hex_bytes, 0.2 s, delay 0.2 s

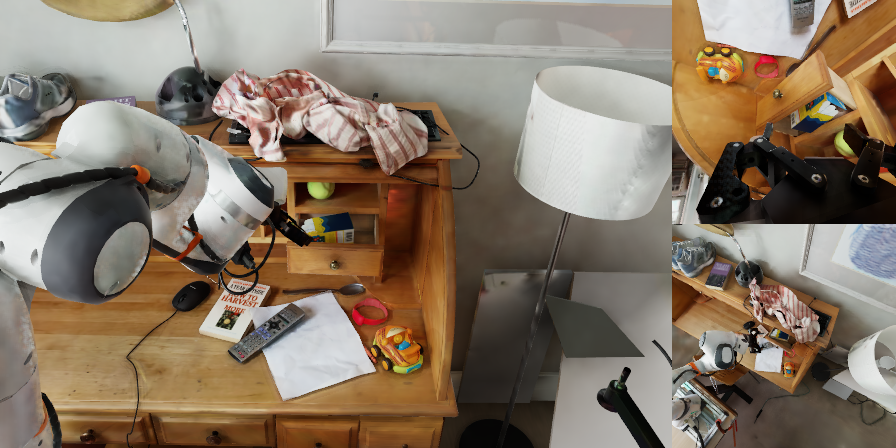R -70 686 940, 48 75 46, -61 -10 79, 88. Camera 983, 1 58 81, 100 -1 0

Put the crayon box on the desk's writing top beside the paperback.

7F27FC80B7DE7FC816000
